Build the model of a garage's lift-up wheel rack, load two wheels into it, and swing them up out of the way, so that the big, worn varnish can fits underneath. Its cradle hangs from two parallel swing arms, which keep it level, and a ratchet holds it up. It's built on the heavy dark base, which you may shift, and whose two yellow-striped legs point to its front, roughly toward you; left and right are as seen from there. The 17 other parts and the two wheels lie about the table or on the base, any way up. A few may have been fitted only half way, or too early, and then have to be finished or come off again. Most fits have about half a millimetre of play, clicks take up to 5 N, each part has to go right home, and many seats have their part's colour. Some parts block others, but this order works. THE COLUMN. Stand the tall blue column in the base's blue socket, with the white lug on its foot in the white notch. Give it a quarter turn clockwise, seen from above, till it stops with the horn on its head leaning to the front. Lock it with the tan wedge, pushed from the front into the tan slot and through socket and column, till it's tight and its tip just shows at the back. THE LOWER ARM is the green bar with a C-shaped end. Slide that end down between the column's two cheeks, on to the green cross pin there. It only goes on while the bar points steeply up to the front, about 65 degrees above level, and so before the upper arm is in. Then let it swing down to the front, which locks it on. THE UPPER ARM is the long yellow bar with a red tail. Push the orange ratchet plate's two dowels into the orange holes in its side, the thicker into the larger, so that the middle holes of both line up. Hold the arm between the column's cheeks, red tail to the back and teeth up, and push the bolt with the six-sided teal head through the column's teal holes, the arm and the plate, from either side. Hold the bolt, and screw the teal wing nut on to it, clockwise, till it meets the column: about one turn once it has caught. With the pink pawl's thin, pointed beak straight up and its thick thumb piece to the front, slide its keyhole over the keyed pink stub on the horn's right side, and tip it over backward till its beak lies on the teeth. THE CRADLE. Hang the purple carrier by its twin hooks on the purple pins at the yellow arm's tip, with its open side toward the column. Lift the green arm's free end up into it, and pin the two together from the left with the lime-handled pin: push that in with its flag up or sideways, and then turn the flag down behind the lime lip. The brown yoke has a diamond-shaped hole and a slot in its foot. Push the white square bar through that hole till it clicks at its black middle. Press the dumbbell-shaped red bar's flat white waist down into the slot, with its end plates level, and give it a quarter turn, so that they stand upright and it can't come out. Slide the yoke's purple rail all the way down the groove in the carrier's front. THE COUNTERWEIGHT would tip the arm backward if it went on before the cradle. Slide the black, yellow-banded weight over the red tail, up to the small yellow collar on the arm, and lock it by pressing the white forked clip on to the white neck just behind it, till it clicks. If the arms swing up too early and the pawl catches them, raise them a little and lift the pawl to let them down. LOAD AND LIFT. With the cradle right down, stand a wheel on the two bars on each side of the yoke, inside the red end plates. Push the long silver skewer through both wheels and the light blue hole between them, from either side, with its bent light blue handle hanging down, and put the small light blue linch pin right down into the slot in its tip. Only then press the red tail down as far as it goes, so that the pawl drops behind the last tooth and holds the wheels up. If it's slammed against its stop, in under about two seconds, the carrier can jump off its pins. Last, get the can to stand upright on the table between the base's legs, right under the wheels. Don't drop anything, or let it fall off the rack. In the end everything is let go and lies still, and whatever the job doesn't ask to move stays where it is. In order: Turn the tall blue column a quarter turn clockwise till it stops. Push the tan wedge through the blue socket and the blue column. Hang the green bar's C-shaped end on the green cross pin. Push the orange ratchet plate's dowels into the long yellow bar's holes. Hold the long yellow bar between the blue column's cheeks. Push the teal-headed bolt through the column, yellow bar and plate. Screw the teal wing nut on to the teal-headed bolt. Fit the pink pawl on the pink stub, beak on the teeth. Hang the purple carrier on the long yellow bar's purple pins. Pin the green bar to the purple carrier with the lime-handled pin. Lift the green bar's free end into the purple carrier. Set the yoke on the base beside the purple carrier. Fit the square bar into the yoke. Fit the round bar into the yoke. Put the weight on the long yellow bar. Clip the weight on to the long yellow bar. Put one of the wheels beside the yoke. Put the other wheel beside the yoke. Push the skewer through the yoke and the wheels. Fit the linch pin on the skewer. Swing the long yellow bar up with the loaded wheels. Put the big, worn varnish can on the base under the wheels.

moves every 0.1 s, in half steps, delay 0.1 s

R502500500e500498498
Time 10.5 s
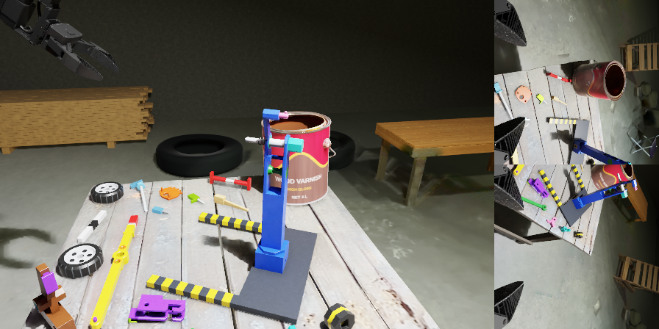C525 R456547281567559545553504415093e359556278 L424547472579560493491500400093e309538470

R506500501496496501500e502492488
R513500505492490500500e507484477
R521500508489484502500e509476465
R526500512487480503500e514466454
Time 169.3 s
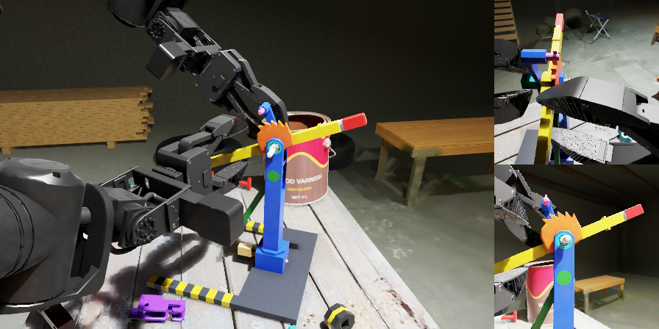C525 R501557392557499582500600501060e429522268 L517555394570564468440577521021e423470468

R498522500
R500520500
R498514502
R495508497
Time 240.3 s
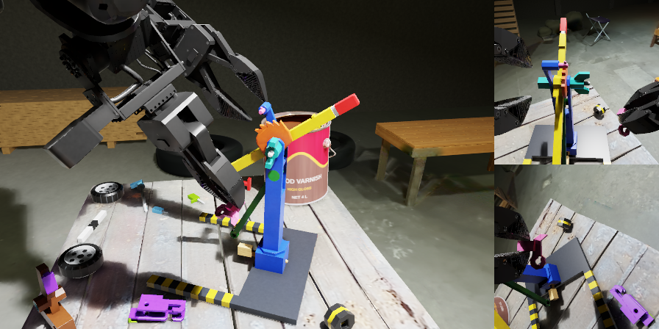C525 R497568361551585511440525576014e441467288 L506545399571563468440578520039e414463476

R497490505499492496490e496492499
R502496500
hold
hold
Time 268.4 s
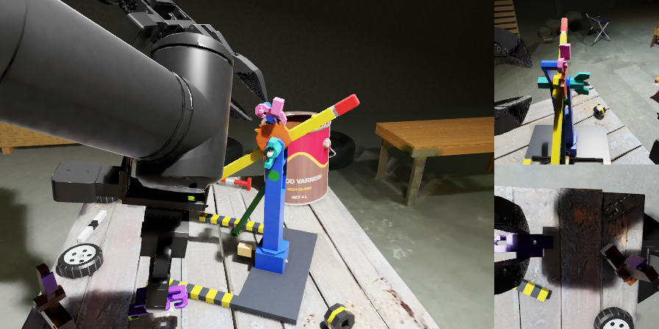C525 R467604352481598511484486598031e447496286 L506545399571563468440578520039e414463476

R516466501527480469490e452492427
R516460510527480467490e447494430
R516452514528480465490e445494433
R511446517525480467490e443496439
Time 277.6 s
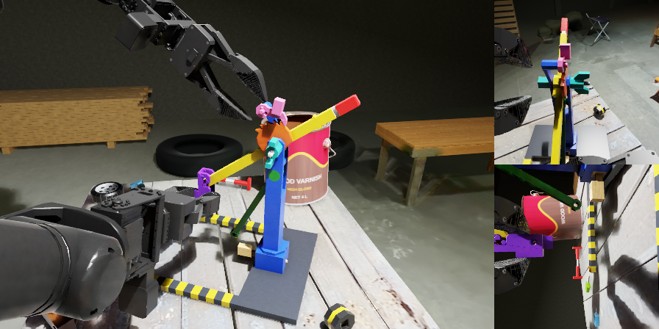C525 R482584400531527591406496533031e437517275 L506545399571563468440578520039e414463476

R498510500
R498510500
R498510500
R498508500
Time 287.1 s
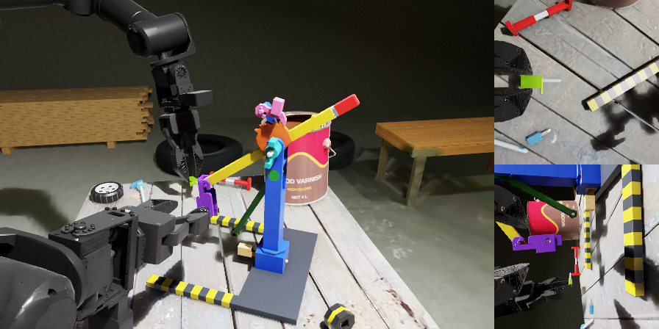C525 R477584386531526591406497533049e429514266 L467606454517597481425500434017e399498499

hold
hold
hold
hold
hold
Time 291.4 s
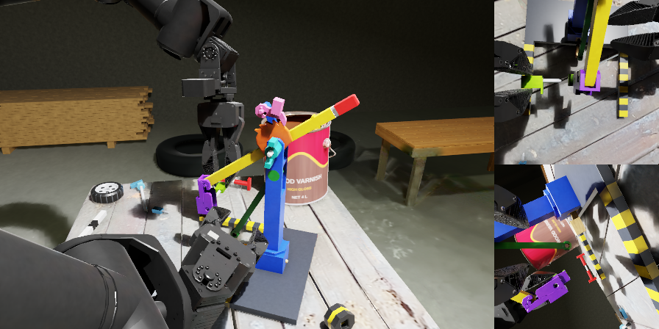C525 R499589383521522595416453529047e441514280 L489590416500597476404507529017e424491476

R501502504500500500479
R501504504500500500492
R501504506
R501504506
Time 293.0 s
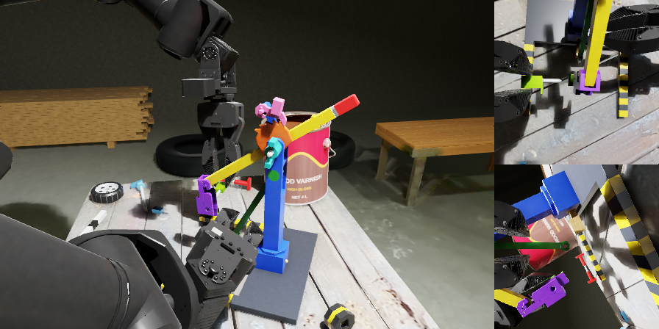C525 R500590387520522595416454529023e443515282 L489590416500597476404507529018e424491476

R501502506
R503502507
R501502506
R501504504
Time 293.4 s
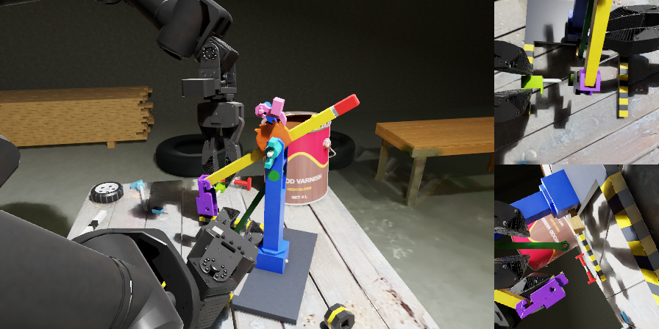C525 R500590388521522595416454529023e443516283 L489590416500597476404507529018e424491476

R501504504
R501502504
R501502504
R501502504
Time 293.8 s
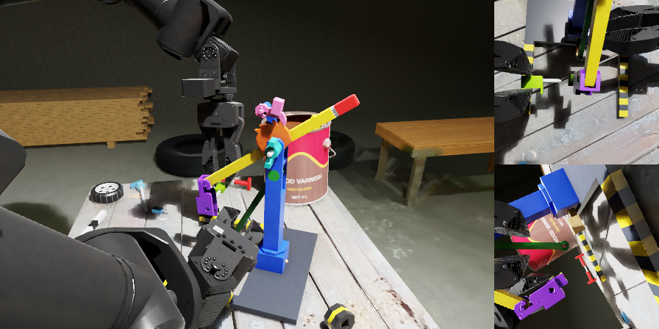C525 R500591388520522595416454529023e443516284 L489590416500597476404507529018e424491476

R501504506
R501504506
R501504504
R501502504
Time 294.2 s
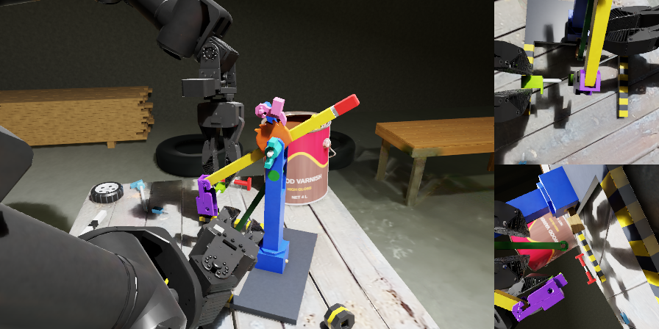C525 R500591389520522595416454529023e444516284 L489590416500597476404507529018e424491476

R501502504
R501502506
R501502506
R501504506
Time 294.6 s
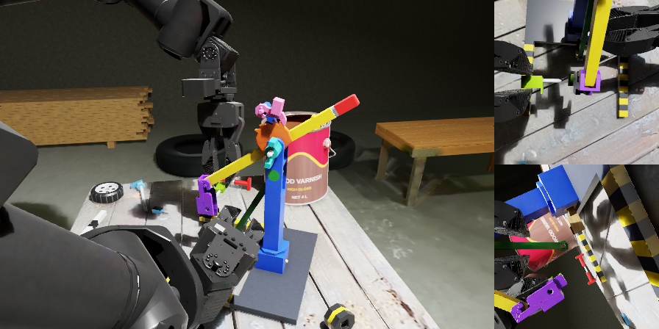C525 R501591390520522595416454529023e444516285 L489590416500597476404507529018e424491476

R503504505
R503504505
R501502504
R499502506
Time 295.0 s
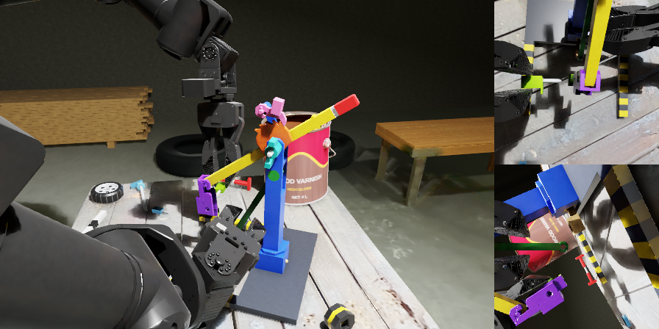C525 R501591391521522595416454529023e444517286 L489590416500597476404507529018e424491476

R501504506
R501504506
R501504506
R501502506
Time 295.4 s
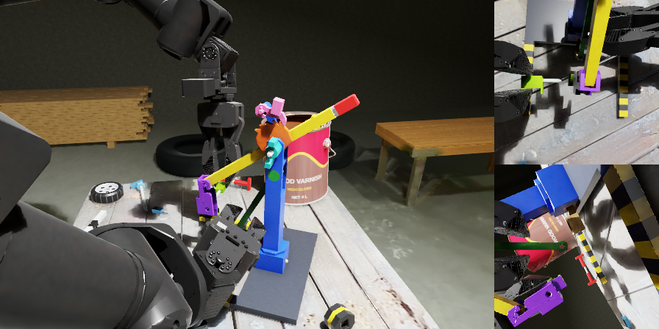C525 R501592392521522595416454529023e444517286 L489590416500597476404507529018e424491476

R499502504
hold
hold
hold
R500502500500502500477
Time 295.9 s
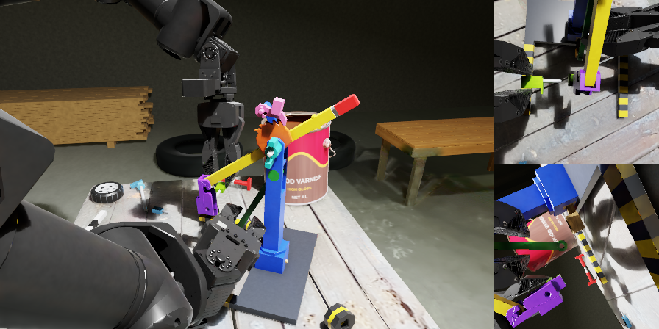C525 R501592393520522595416454529023e445517287 L489590416500597476404507529018e424491476

R500502500500502500477
R498500502500500500484
R500502500500500502490
R500500500500500502490
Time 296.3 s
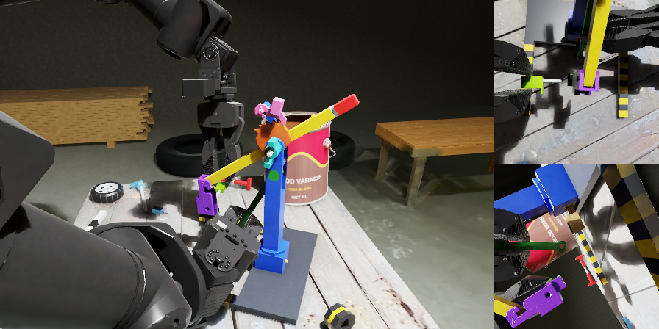C525 R501592393521522595416453529011e445517287 L489590416500597476404507529018e424491476

R500500498500500500490
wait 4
R498500500
R498498502501500504490
R495498503503500507490
R495498503503500505490
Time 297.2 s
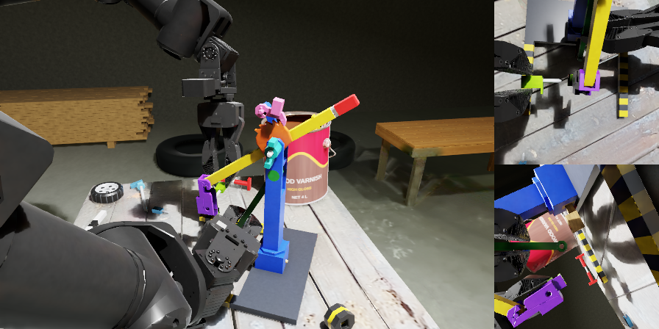C525 R501591393521522595417452529011e444517287 L489590416500597476404507529018e424491476

R495498503503500505490
R495498503503500507490
R495498503501502506490
R495498503501502504490
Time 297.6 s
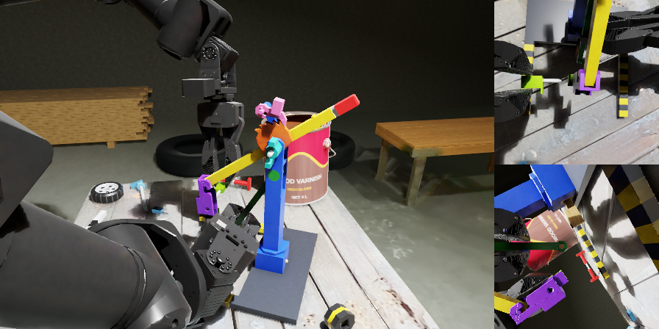C525 R500591393520521596419449528011e444517287 L489590416500597476404507529018e424491476

R495498503503500505490
R495496503503500505490
R495498503503500505490
R495498503503500507490
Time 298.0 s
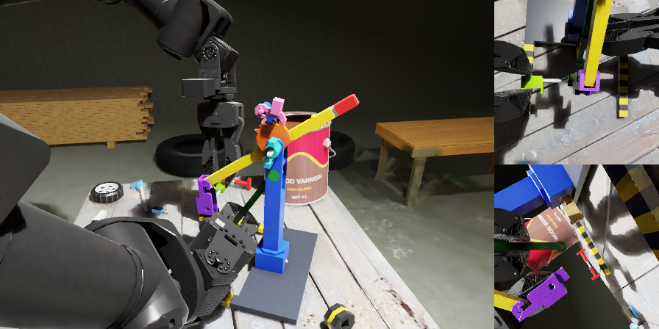C525 R499590394520520596420446528011e444517286 L489590416500597476404507529018e424491476

R495498503501500506490
R495496503501500504490
R495496503501500504490
R493496503503500507490
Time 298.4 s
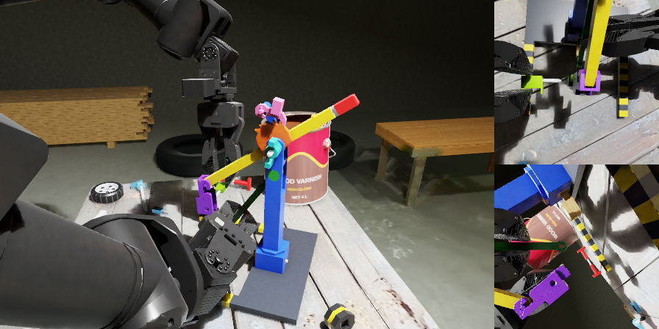C525 R499590394519520596422444527011e444517286 L489590416500597476404507529018e424491476

R493496503503500507490
R495496503503500507490
R495496503
R496498501501500504490
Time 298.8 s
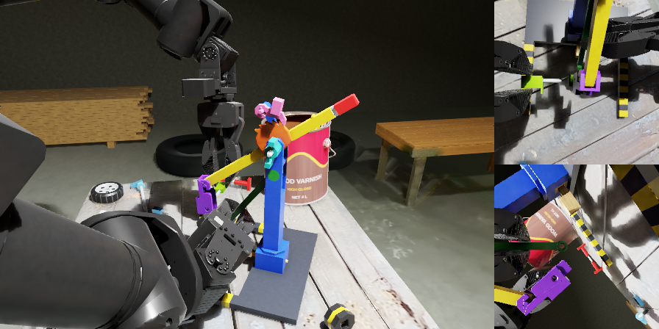C525 R498589394519519596425440526011e444517286 L489590416500597476404507529018e424491476

R496498501
R495496503501500504490
R495496503503500507490
R495496503503498507490
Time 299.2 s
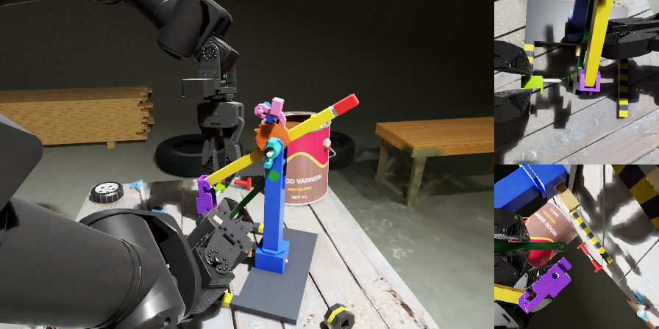C525 R497589394518519597426438526011e444516285 L489590416500597476404507529018e424491476

R495496503501498506490
R496496501501500504490
R495496503503500505490
R495496503503500507490
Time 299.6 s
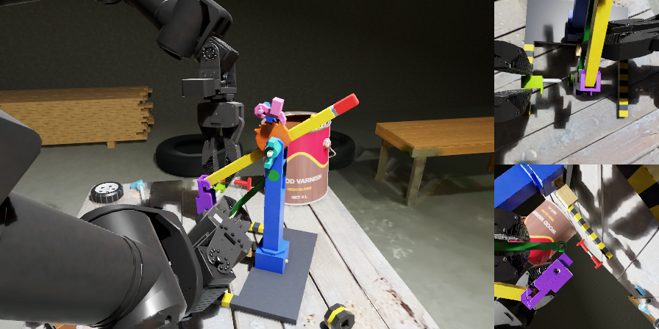C525 R496588395517518597428435525011e444516285 L489590416500597476404507529018e424491476

R495496503503500507490
R495496503
R495498503501500504490
R498498502
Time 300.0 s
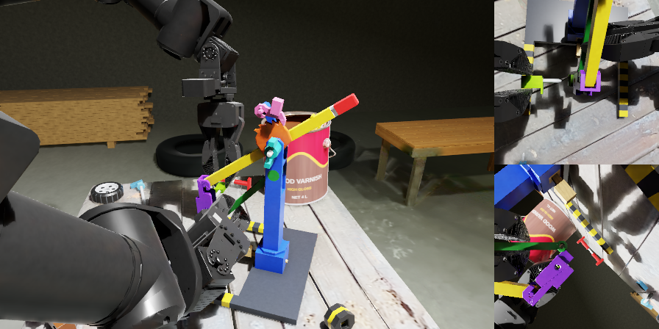C525 R496588395516517597431432524011e444516285 L489590416500597476404507529018e424491476

hold
hold
hold
R497498504
R495498503501500504490
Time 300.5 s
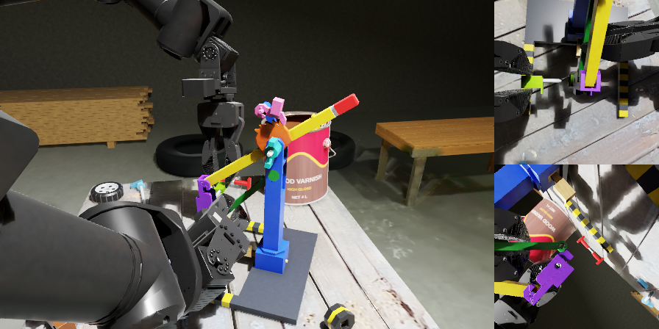C525 R496587395516517597431431524011e444516285 L489590416500597476404507529018e424491476

R495496503503500505490
R495496503503500505490
R495496503503500505490
R495496503503500505490
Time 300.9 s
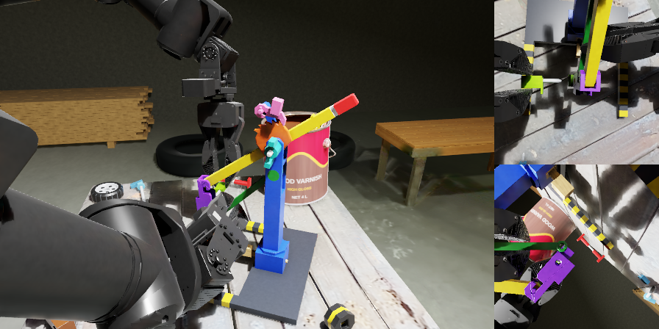C525 R495587395516516597433429523011e444516285 L489590416500597476404507529018e424491476

R496498501
R496498501501500504490
R496496501501500506490
R496496501
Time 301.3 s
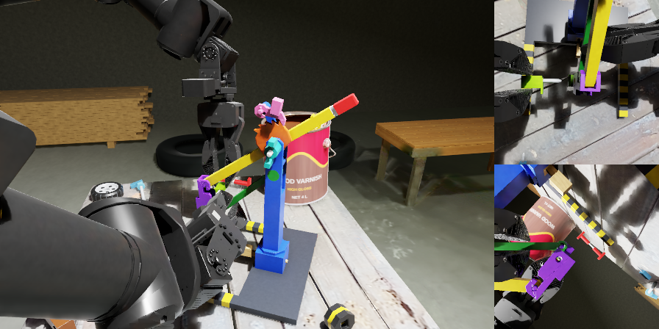C525 R495586396516516598435427522011e444516284 L489590416500597476404507529018e424491476

R496496501501500504490
R495496503
R495496503503500505490
R495496503
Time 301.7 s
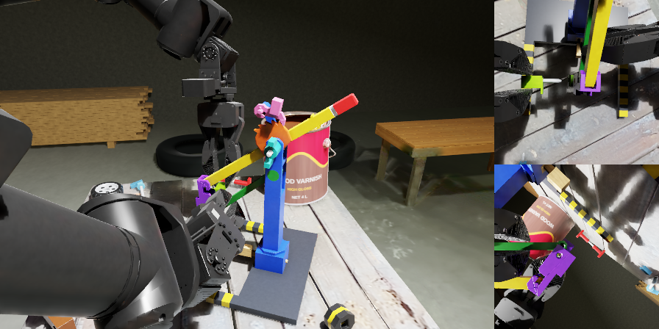C525 R494585396516515598438425522011e444515284 L489590416500597476404507529018e424491476

R496496501503500505490
R496496501503498507490
R496496501
R498498502501500504490
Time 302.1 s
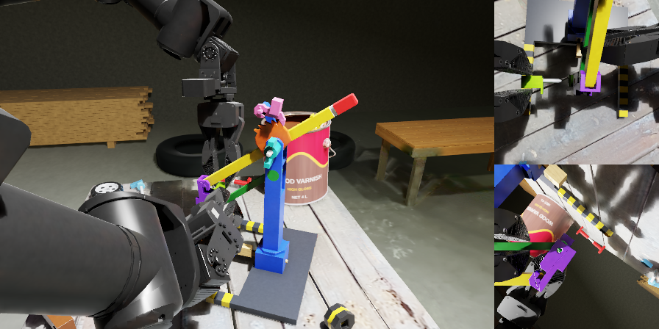C525 R493585396515514598441422520011e444515284 L489590416500597476404507529018e424491476

R497496504
R495496503501500504490
R496498501
R496496501501500504490
